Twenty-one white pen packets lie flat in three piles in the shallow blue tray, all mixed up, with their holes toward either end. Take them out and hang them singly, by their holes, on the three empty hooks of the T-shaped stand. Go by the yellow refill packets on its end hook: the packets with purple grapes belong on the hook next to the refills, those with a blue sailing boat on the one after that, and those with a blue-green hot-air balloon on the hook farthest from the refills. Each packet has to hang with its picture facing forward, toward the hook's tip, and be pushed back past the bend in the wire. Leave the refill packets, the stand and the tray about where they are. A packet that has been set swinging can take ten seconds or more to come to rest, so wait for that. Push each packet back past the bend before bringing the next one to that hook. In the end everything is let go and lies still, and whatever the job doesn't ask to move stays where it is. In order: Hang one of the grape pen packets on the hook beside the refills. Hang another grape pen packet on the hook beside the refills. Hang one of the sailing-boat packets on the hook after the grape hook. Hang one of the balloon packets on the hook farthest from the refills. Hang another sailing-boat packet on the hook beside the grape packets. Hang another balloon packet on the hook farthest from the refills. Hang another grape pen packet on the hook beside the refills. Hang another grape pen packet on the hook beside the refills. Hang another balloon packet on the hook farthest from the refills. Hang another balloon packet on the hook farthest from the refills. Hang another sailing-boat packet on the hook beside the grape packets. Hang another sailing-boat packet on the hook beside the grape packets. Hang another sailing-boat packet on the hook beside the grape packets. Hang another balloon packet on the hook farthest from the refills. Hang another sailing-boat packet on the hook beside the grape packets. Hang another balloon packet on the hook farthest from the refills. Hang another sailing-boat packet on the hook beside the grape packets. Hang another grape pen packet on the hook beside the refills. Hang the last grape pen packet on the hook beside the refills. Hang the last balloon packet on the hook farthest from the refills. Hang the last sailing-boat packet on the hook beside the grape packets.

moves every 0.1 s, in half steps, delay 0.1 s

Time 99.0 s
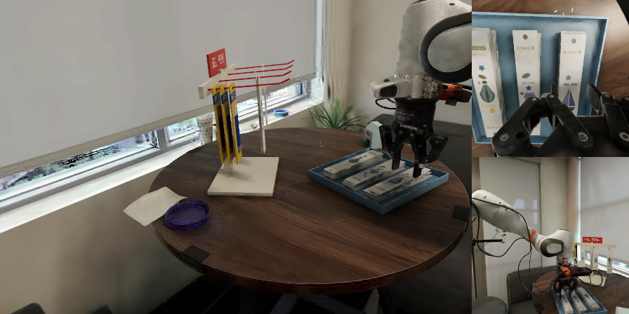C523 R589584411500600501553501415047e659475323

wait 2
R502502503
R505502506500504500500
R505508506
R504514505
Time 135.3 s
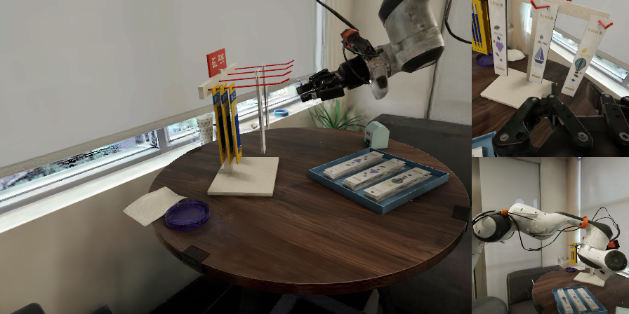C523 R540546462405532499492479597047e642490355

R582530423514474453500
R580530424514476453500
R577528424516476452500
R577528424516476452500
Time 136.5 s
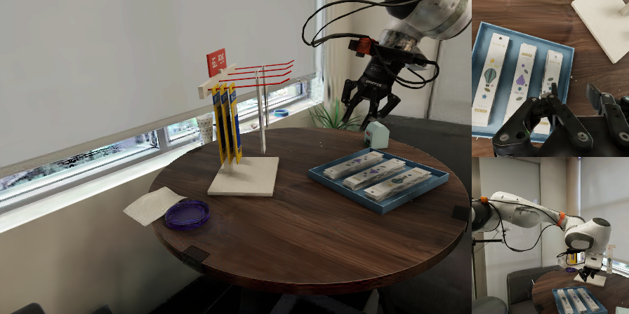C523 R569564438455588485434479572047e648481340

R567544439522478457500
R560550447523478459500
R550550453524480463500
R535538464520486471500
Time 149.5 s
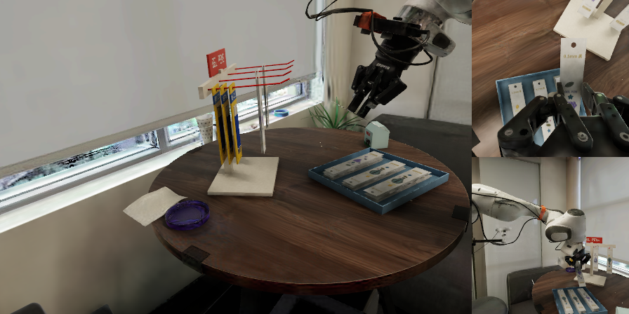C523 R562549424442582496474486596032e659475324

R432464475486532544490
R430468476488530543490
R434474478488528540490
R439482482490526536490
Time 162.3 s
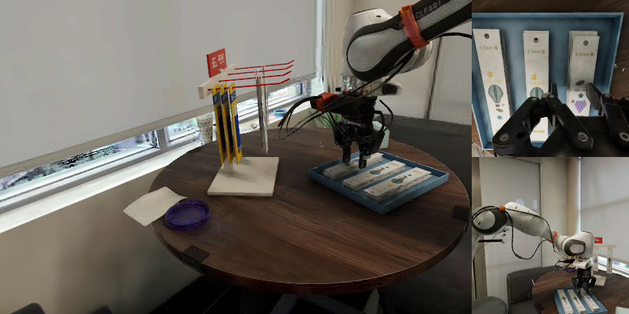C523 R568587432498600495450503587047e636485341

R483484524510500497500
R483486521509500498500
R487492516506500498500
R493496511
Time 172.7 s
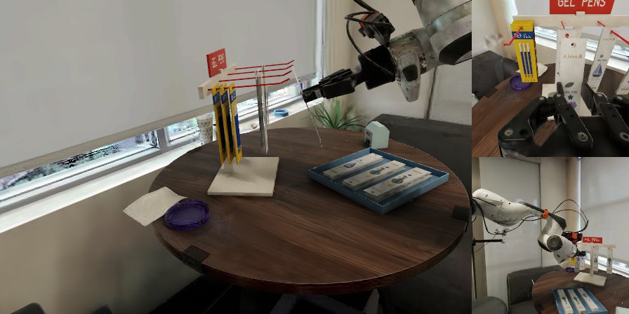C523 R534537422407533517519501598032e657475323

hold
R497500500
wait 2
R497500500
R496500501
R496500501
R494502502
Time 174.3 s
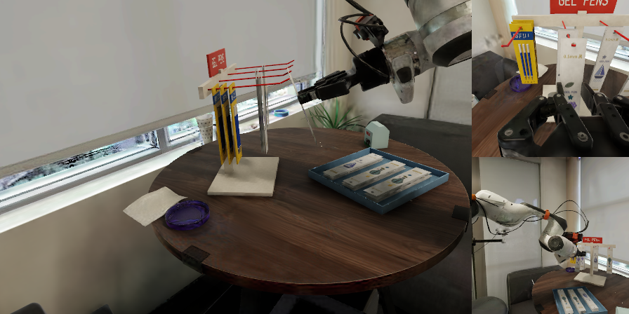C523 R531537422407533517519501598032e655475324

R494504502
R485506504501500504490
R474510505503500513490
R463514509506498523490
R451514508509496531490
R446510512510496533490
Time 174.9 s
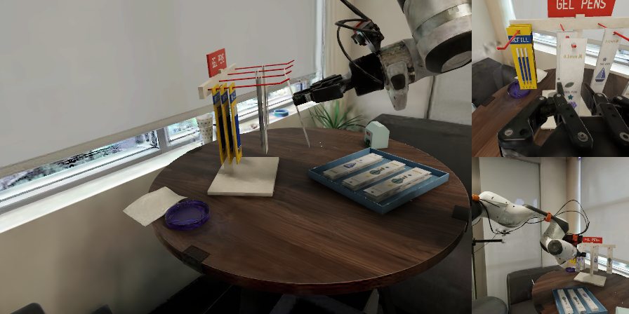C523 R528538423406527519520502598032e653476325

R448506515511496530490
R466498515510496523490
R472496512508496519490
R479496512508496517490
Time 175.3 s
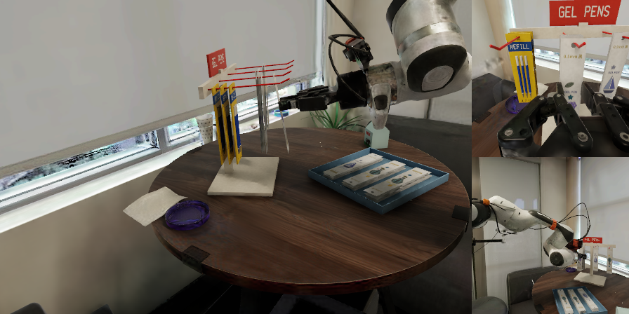C523 R520540424403514520520503598032e647478329

R480496511508496517490
R483496511508496517490
R483496511507496515490
R485496510507498515490
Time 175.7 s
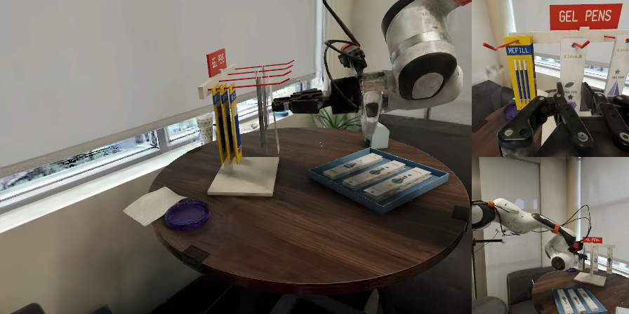C523 R517540424402507520520502598032e644479331

R485496510507498515490
R489496509507498512490
R495496507506496508490
R499496506505496506490
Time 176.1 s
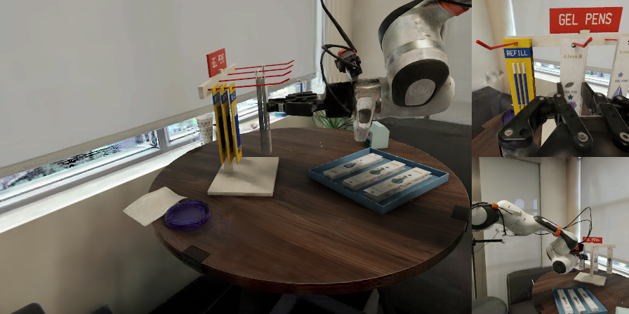C523 R514540425402502520520502598032e641480333

R504494505504498505490
R505494503504498505490
R505494503504498505490
R505496503
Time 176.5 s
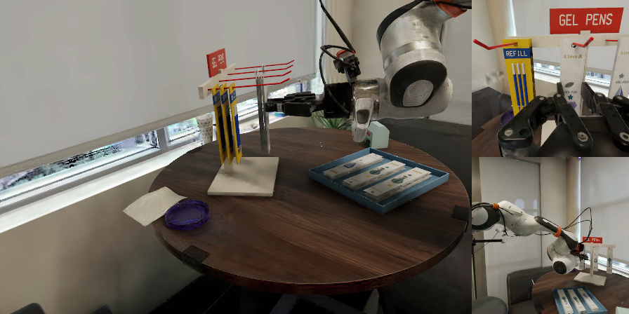C523 R513540425402501519519502598032e641480333

R507498502
R506500501
R503500498
R502500496
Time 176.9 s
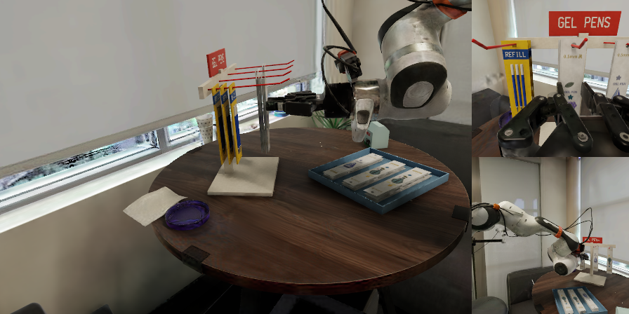C523 R514540426402499519519501598032e641481334

R502500496
R502500496
R502500496
R502500496
R502500496
R502500496
R502500496
R502498496
R502498496
R502496496
R500496497
R502496496500500500515
R503498498500500500515
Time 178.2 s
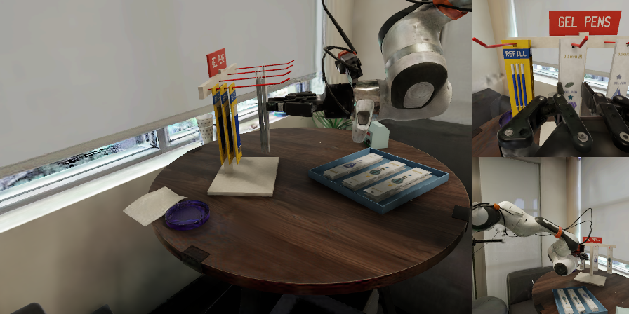C523 R514540426402499519519501598032e641481334

R531500494500500500515
R560500488500500500509
R580506482503494485500
R589510478507488467500
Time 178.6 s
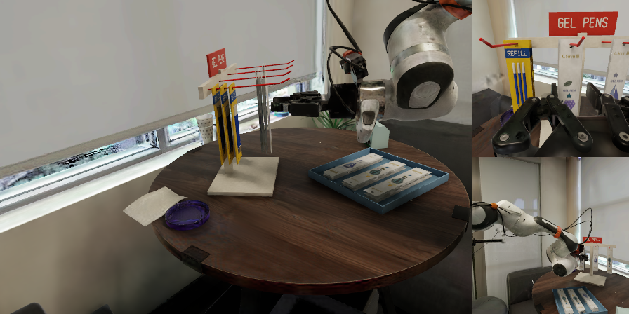C523 R518540425402500519519501598047e643480333

R591516474507482454500
R590520475506482447500
R587526477507484444500
R585532481507486444500
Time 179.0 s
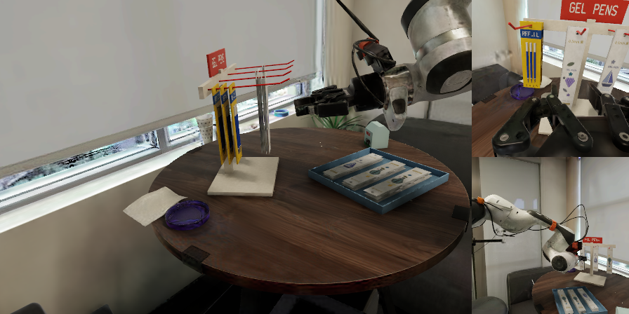C523 R530543421402519510509493599047e652477328

R584538484508486443500
R584540487508486443500
R582542491508488443500
R582540494509490444500
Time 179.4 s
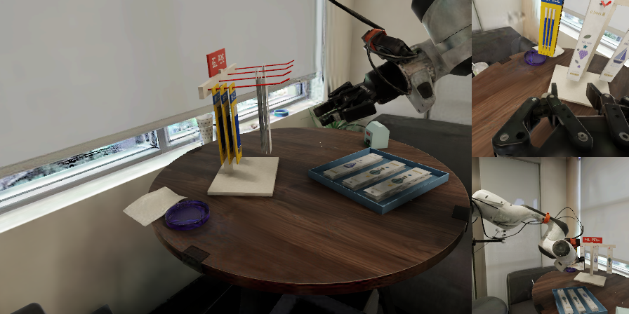C523 R542549416410544500494488599047e658475324

R580540495512490444500
R579540496512490444500
R576540496512490444500
R575540494512488444500
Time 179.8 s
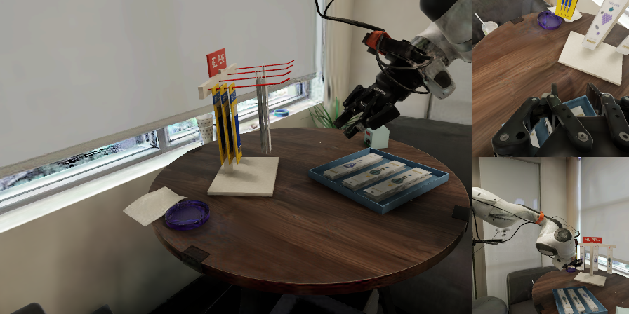C523 R553557413426567496482487597047e662474321

R572540494512488444500
R572542494512488444500
R569542497512488444500
R567544498512488444500
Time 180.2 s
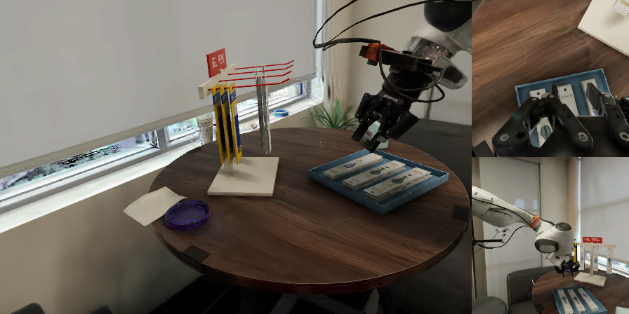C523 R564565409448585493469489594047e663474319

R565546502515488445500
R561546506513488446500
R541532513512492460500
R529530518513494464500
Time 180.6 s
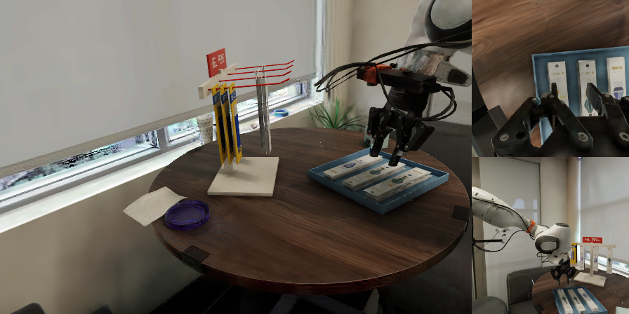C523 R574573405472596493458494590047e663474319

R524530524512494467500
R521530524512494467500
R515524526512496473500
R507520528509500480500
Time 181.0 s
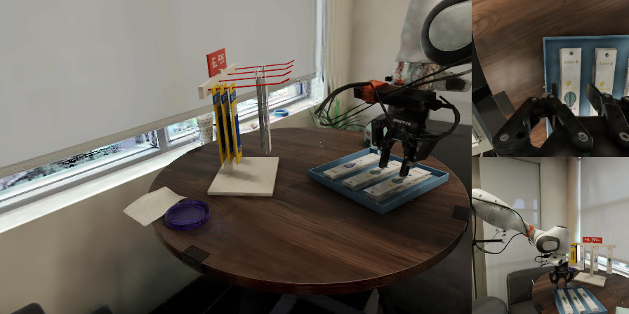C523 R579579403488599495452499588047e661474320

R504514530509502485500
R501512530508502488500
R499510531508502488500
R498510530508502488500
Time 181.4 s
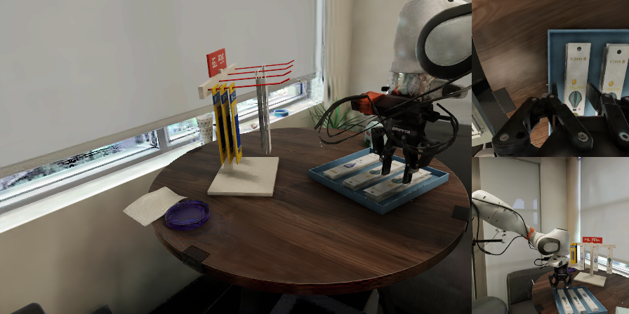C523 R580583403494600495450501587047e659474321

R498510530508502488500
R496506531510502490500
R495502529509502493500
R494496531509502495500
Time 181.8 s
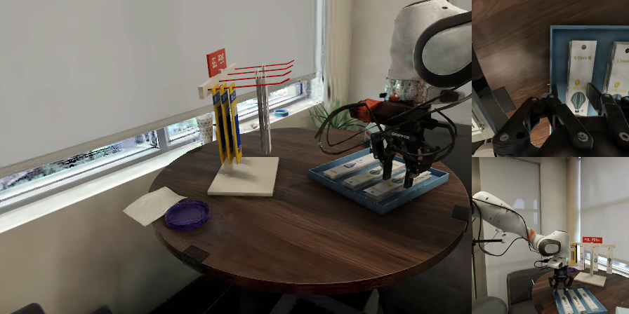C523 R581585403497600496450503586047e657475322

R492492532509502495500
R492492532508504497500
R492492532508504497500
R490492529509502498500
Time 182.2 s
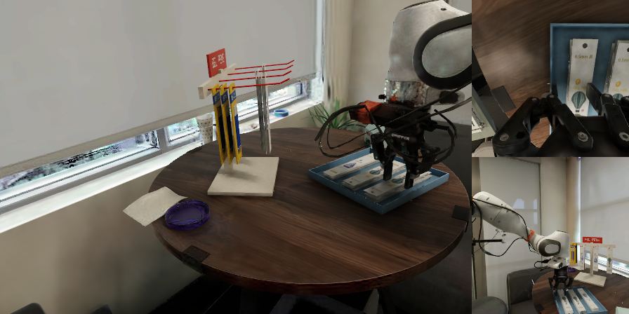C523 R581585403499600496450502586047e657475322

R489494524506502498500
R490496516
R492500509
R497502505
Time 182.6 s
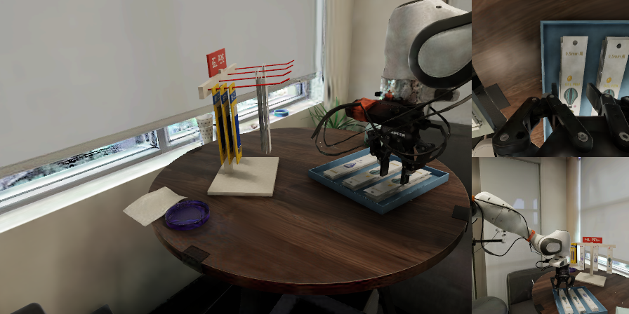C523 R580584406500600499451501587047e656475323

hold
hold
hold
hold
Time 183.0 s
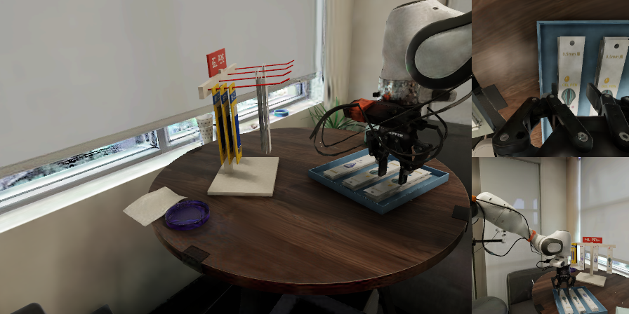C523 R580585407500600499451501587047e655475324

R500504497
R499510496
R499516496
R499516496
R499514496
R501512494
R501508494
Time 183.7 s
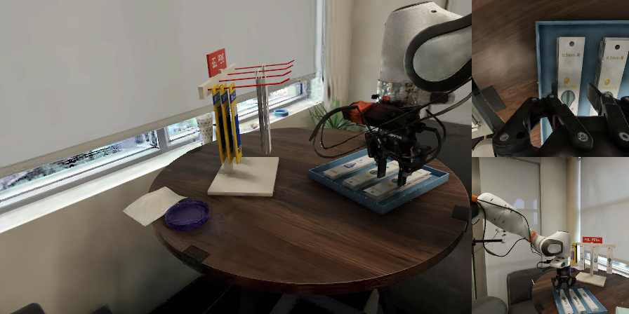C523 R580586407500600499451501587047e655475324

R501506494
R501506494
R502506493
R502504493
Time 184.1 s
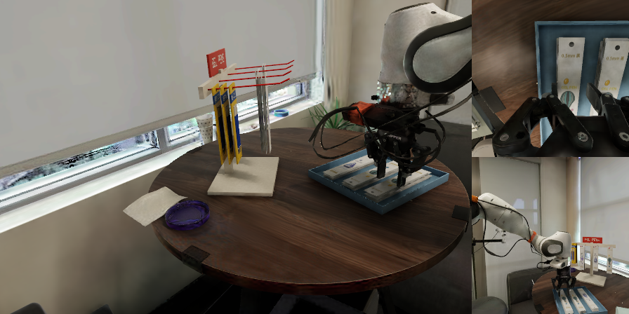C523 R580586407500600499451501587047e654475324

R502502496
R502498496
R500498497
R500496497
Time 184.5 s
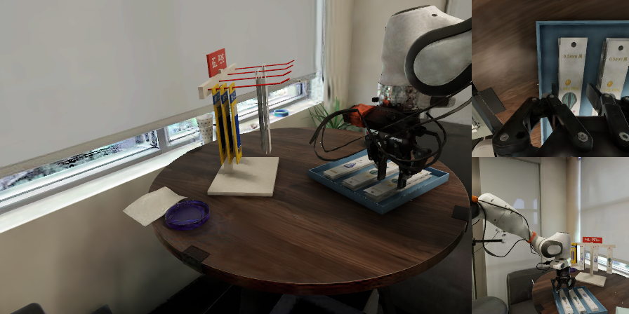C523 R580587407500600499451501587047e654475324

R500496497
R500496497
R500496497
R500498497
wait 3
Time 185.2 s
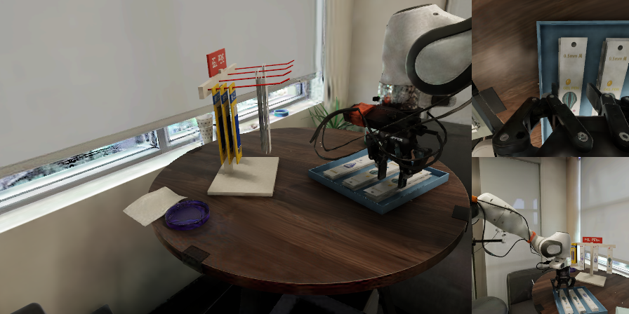C523 R580587406500600500451500587047e655475324

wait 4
R500500500500500500460
R500500500500500500460
R500500500500500500460
R500500500500500500465
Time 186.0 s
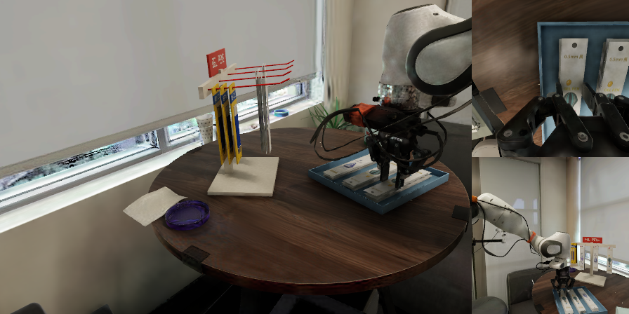C523 R580587406500600499451500587033e655475324

R500500500500500500468
R500500500500500500468
R501470502500500500468
R501440502
R495410517497508515490
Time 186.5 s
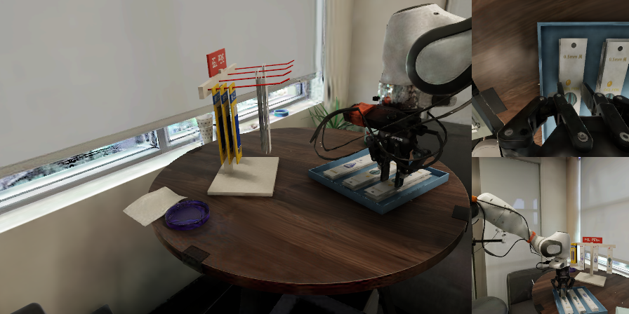C523 R580586406499600500451500587032e656475323

R489390531492516529490
R481390553488522540490
R478400569486520547490
R471414582484520548490
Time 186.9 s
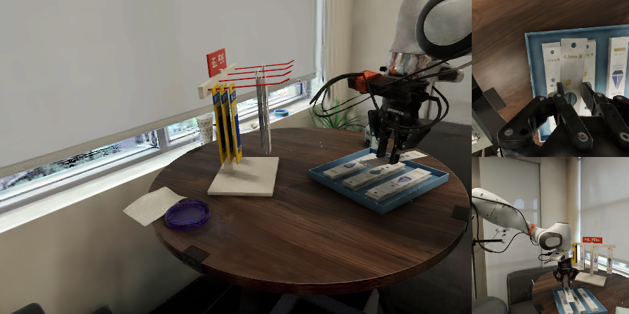C523 R577570412481598500462493592032e660474321

R465424591486518550490
R457432600487518548490
R450438608490518549490
R446446609490518546490
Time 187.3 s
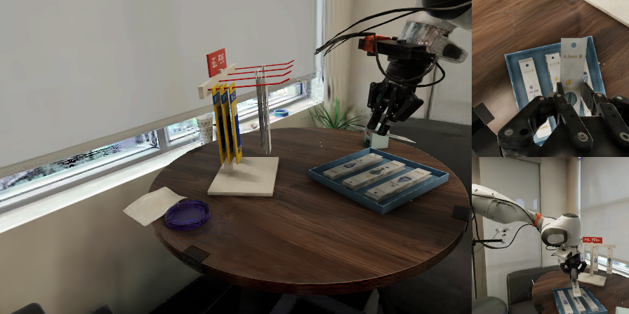C523 R574559422459591498474491596032e661475322

R446452609494518543490
R454464593495514535490
R452466591497514535490
R449464594497514538490
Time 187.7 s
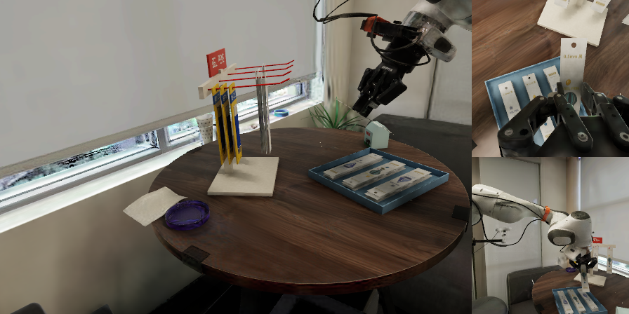C523 R568552434441581499487491599032e658476328

R454468587498512532490
R452468591498512532490
R449466597497514535490
R451470587499512534490
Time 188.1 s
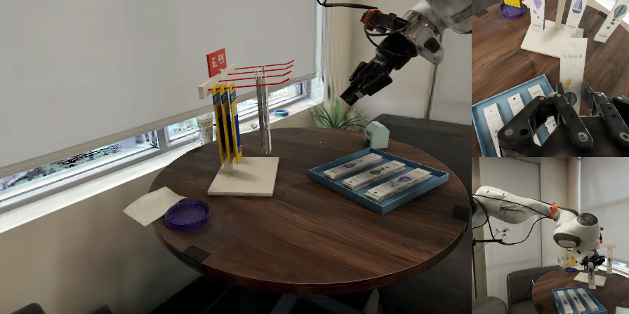C523 R562546443428569503497492600032e655477332

R450472591499514534490
R447474591499514534490
R447474585500512533490
R448480577499512531490
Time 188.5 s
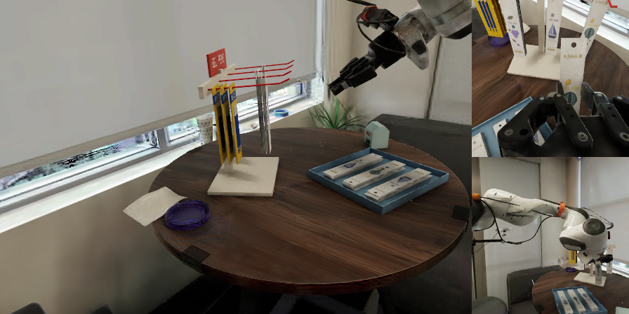C523 R556541453418556508507496600032e651479337

R451484567501512530490
R455488559501510527490
R460490549501510524490
R467492542502506519490
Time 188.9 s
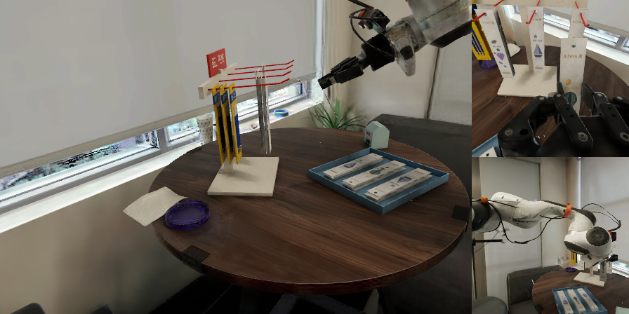C523 R551539459411544513514499599032e648481342

R470494536502504516490
R470496534503504513490
R469496532504504512490
R469498532503504510490
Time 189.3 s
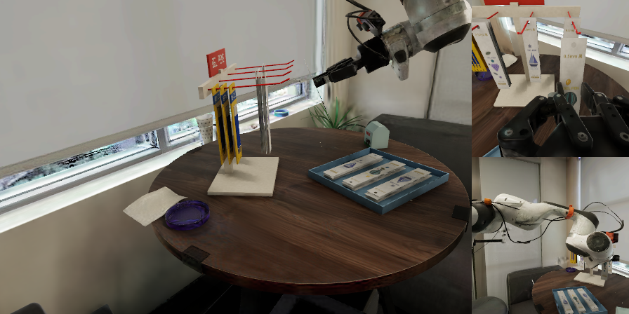C523 R548538462409538515517502599032e646482343

R470498529503502510490
R475498527503502508490
R481500525505502506490
R486500524507500505490
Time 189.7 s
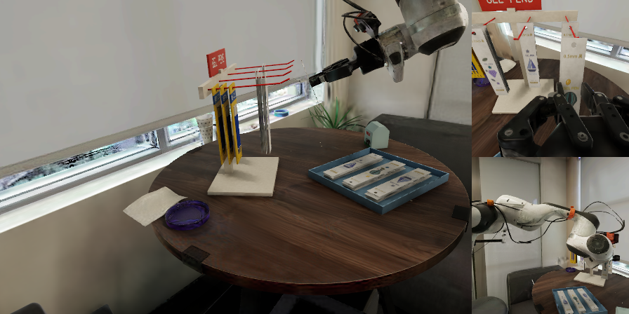C523 R546537463408536516518503598032e645483344

R487500523505500503490
R487500523505500503490
R487500523505500503490
R489502519
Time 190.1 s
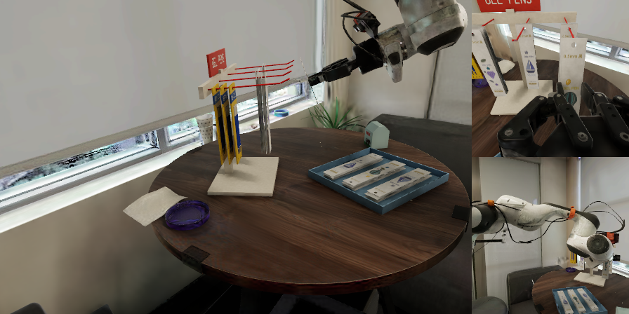C523 R545537463408535517519502598032e645483345

R493504513
R496502508
hold
hold
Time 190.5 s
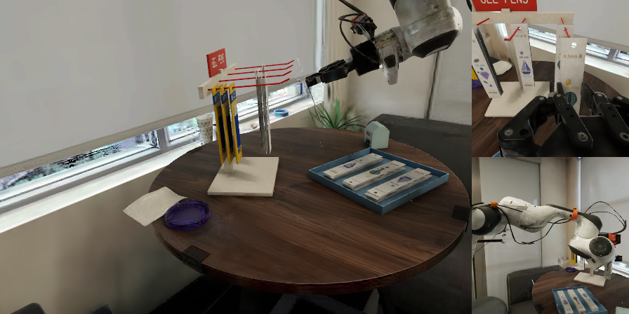C523 R544538466408534517519501598032e644485347

R500496497
R501498494
R501500494
R502500496
R502500496
R502500496
R502500496
R502500496
R496498498
R490498497
R489498499
R490498500
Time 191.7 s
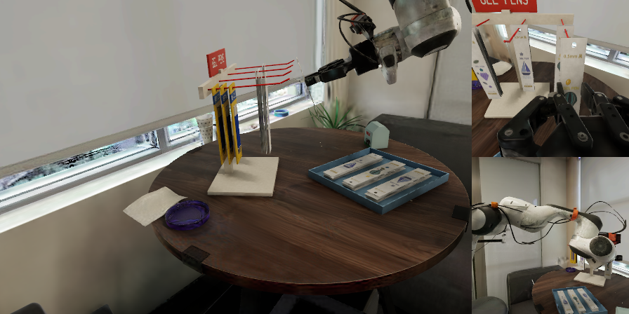C523 R544537466407534517518500598032e644485347

R494498502
R495498504
R495498504
R494498505
R492498503
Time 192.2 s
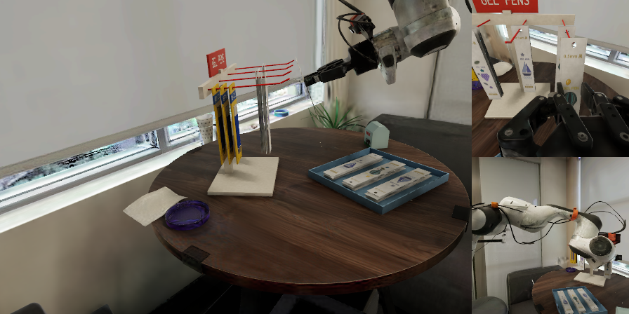C523 R543537466407534517518500598032e644485347

R494500502
R494502502
R497502502
R497502502
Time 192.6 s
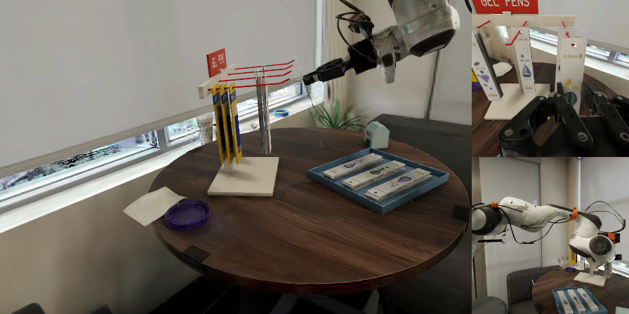C523 R542537466407534517518500598032e644485347

R497504502
R497504502
R495504504
R495502504
